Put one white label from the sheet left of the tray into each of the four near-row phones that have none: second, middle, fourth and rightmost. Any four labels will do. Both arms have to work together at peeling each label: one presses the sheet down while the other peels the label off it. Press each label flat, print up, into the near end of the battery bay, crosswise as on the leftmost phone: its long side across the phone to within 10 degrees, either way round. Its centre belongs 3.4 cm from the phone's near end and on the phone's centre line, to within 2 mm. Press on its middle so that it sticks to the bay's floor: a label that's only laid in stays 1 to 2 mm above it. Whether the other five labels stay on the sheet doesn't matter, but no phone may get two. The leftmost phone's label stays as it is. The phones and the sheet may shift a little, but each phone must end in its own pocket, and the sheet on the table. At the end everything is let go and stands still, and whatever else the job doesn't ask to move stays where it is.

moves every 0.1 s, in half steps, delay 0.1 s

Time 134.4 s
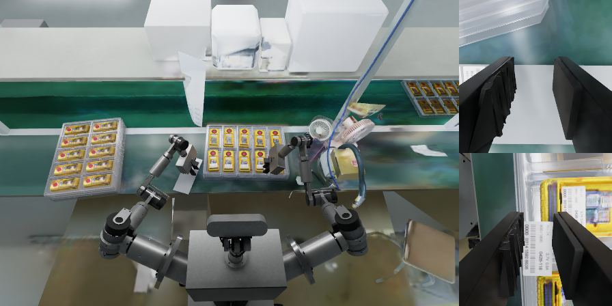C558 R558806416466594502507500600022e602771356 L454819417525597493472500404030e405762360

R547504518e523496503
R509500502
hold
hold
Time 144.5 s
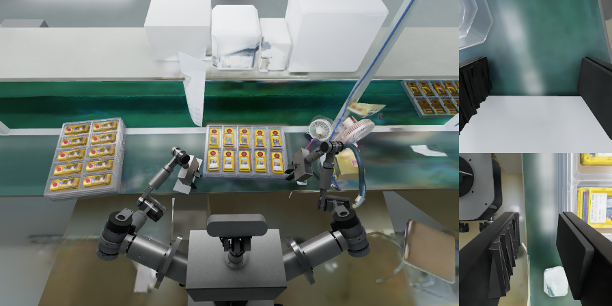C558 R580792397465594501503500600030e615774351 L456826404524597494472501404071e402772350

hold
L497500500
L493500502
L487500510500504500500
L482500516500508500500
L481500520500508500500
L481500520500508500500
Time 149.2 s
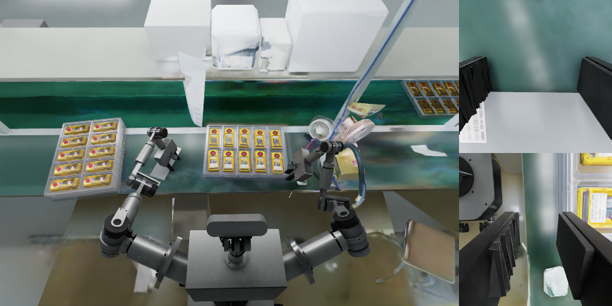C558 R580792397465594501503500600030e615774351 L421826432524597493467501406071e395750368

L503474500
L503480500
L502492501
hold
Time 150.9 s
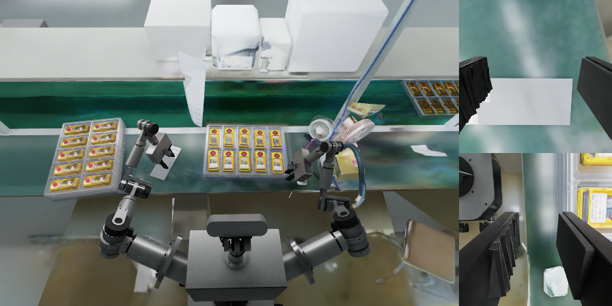C558 R580792397465594501503500600030e615774351 L419798421524597492467500406071e387753364

L500498500
hold
hold
hold
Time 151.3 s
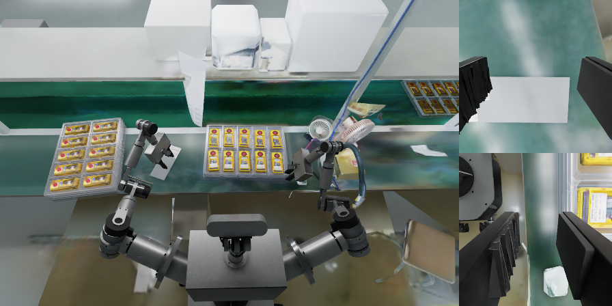C558 R580792397465594501503500600030e615774351 L419797420524597492467500406071e386753364

hold
hold
hold
hold
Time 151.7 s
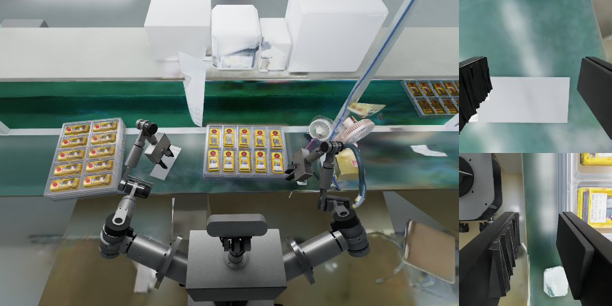C558 R580792397465594501503500600030e615774351 L419797420524597492467500406071e386753364

hold
hold
hold
hold
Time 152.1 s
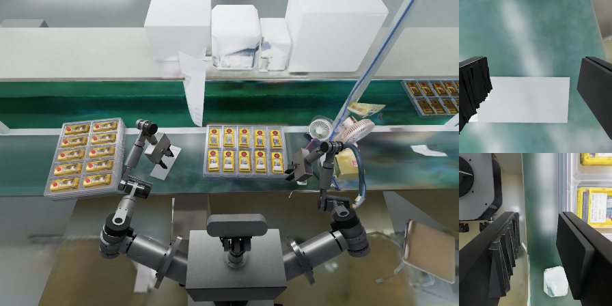C558 R580792397465594501503500600030e615774351 L419797420524597492467500406071e386753364

hold
hold
hold
hold
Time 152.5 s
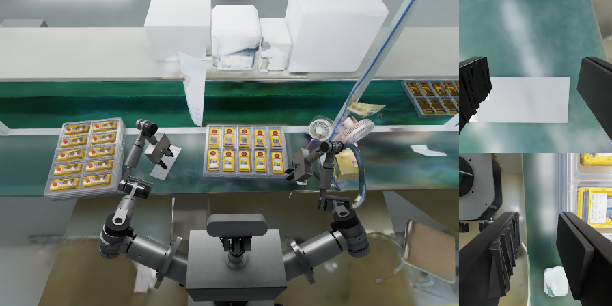C558 R580792397465594501503500600030e615774351 L419797420524597492467500406071e386753364

done
